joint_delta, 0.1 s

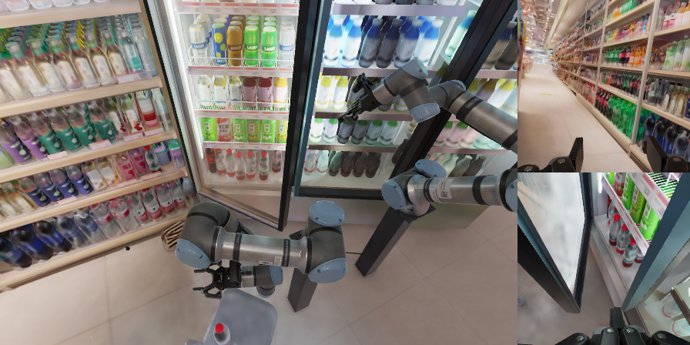R joints 94 -134 130 -117 -69 -33, 297 -2 542, 46 38 -80, 66 -75 2, 0. L joints 150 -3 129 -308 -79 -9, 73 731 183, 34 94 3, 93 -34 15, 60. Camera -378 680 1166, 63 -29 -72, -42 -91 0

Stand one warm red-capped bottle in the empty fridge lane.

R526575598254605401500 L406393495626474491501
